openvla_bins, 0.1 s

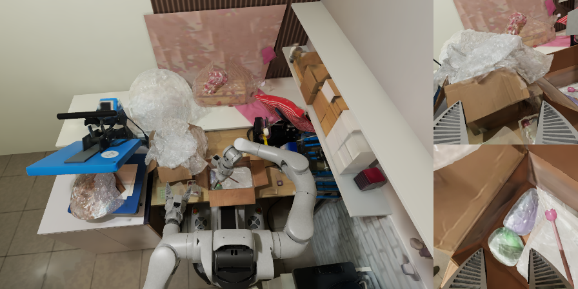R 11 235 1381, -19 56 81, 73 -47 50, 69. L -208 230 1258, -1 -57 82, 96 21 16, 118. Camera 1359, -3 -56 -83

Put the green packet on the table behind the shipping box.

128 132 134 130 134 129 149 128 128 128 128 128 128 252
